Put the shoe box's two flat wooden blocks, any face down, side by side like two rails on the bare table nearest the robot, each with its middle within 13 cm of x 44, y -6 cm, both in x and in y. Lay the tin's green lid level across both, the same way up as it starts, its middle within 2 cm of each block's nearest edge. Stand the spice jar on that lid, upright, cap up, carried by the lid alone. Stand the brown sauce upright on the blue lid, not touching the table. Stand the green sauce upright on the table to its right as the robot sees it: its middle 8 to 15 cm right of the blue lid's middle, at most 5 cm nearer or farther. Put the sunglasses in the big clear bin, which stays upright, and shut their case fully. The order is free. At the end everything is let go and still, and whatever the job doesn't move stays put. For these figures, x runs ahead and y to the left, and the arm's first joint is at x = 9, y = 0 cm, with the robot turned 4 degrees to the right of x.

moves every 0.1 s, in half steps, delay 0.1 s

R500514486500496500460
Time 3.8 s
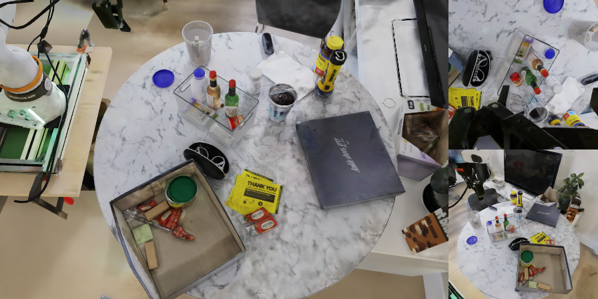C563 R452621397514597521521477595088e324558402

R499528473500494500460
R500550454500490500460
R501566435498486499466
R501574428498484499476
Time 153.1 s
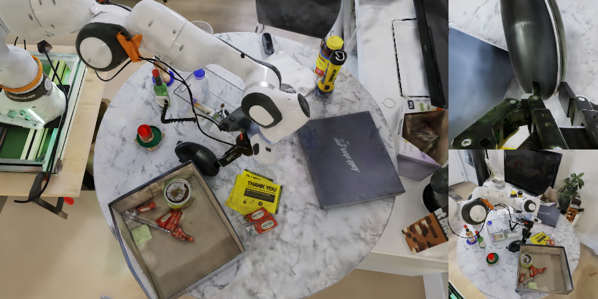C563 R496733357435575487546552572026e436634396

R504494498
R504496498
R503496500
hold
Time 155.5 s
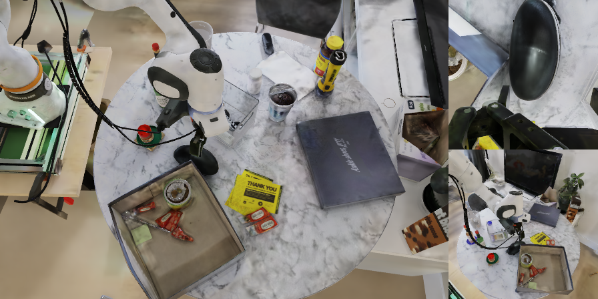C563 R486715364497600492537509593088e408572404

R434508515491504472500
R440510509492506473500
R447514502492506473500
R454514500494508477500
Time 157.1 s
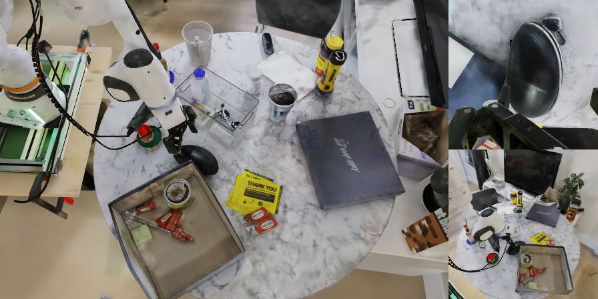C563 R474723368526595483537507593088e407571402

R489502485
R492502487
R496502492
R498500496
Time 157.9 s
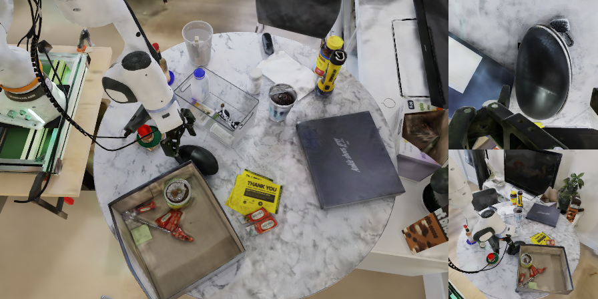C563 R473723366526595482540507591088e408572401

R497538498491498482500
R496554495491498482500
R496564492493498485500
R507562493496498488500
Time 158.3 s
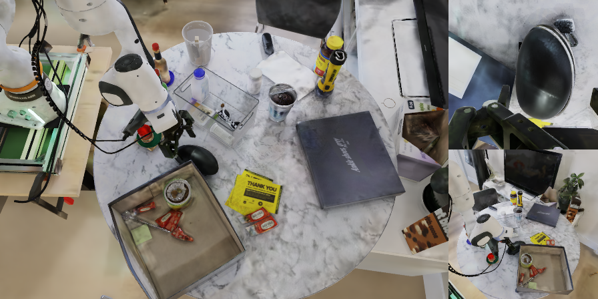C563 R472728365534591477539508592088e412576399

R522556493500500490500
R531548495503500492500
R533542494503502495500
R531532497
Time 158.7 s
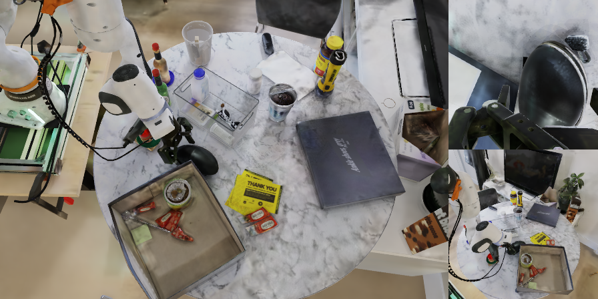C563 R472735364536590476538509592088e419584397

R527528499
R525526503
R522526503
R519520504
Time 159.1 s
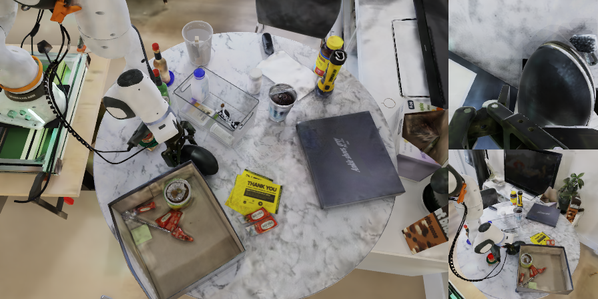C563 R474738363537590476539509592088e421587396

R518516503
R515510503
R514506505505500496490
R514504505505500496490
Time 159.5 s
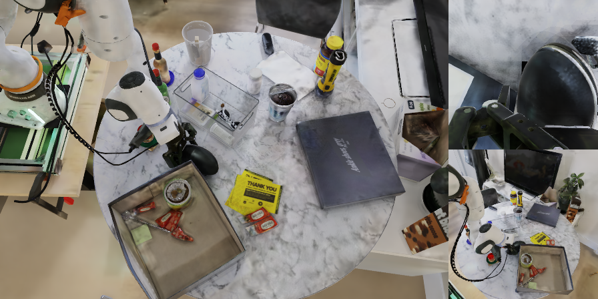C563 R475739362537590476539509592085e422588396

R513504506504502498474
R509504501504502498483
R506504502501502498484
R502504501500500500484
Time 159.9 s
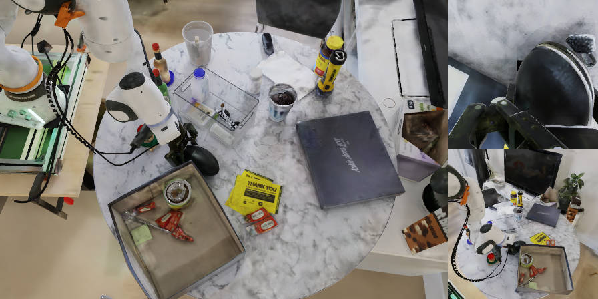C563 R476739363538590477539507592076e422589395

R500500503500500500484
R499494504
R499494504
R498494503
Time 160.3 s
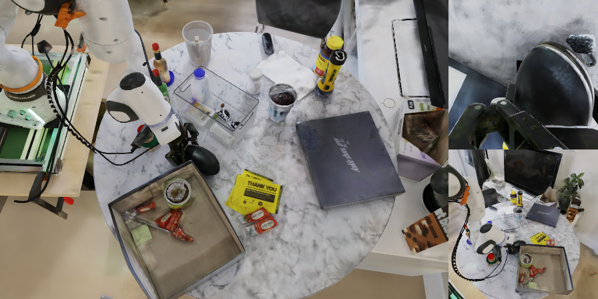C563 R477739363538590477540506592076e422589395

R498494503
R498494503
R498494503
R498494503
R499494502
R499494502
R499494502
R497494500
R497494498
R497494498
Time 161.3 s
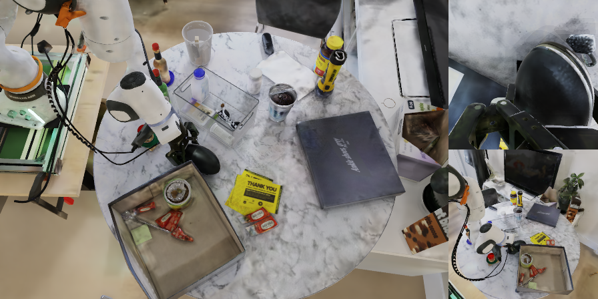C563 R477739364539589477539506592076e422589396

R497494498
R496496499
R497496500
R496498502
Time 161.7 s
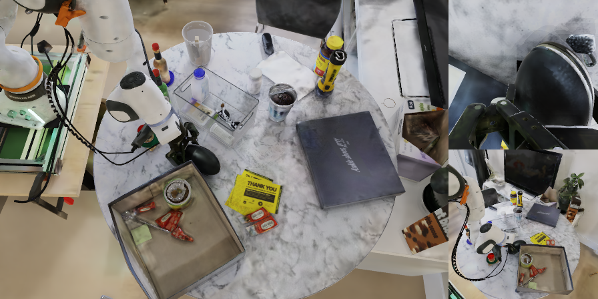C563 R477738363539589477539507592076e422588396

R496498502
hold
hold
hold
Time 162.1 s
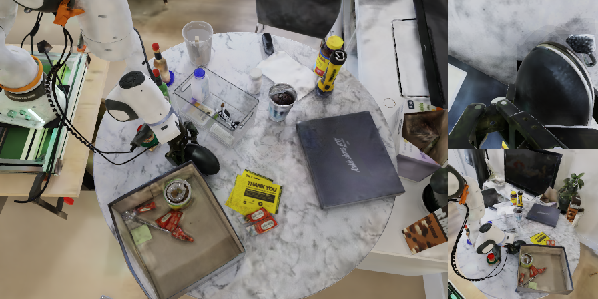C563 R476738364538590477539507592076e422588396

hold
hold
R516500501500508500490
R528500502500514500490
R535500502500516500490
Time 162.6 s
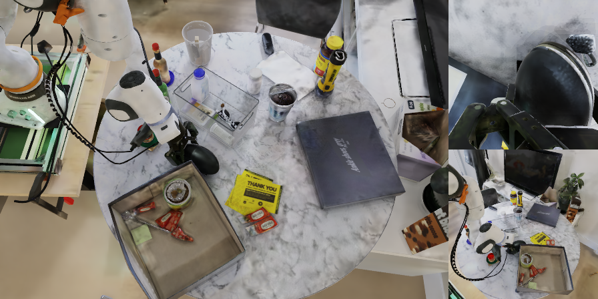C563 R477738364537590476542506590076e422588398

R540500501498516499490
R539502500498514499490
R534504497498514499490
R531508495498512499490
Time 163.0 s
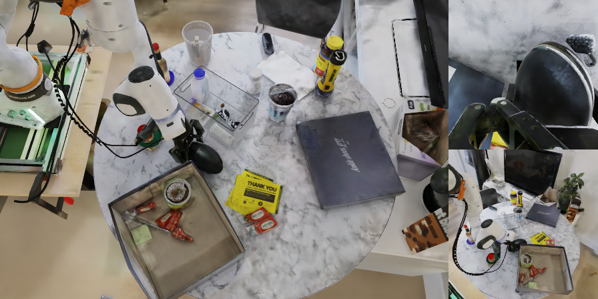C563 R481737365535590474548506588076e422587402

R526510491497510500490
R523516492497508500490
R521522490
R518522491
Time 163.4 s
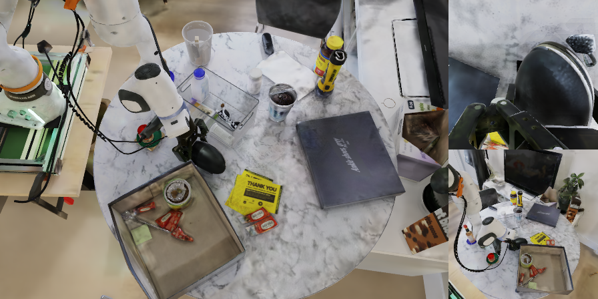C563 R483737366534590473551506586076e422587405

R514522490
R512522489
R511520488
R511518491
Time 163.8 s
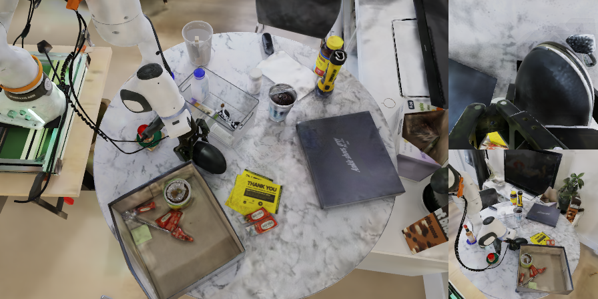C563 R483738366534590473551506586076e423588406

R511518491
R510516492
R507512493
R505506496
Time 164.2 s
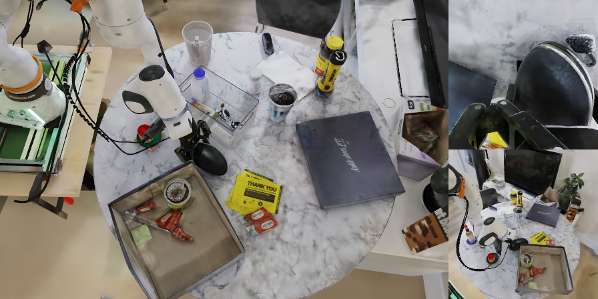C563 R485739365534590472552507585076e423590406

R500506497
R496506499
R496506499
R496506499
R497504500500498500514
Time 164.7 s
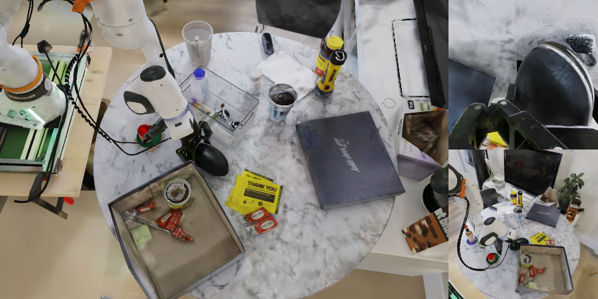C563 R485739365534590472552507585076e424590406

R497502500500498500512
R497502500500498500512
R500498500500498500505
R499478504
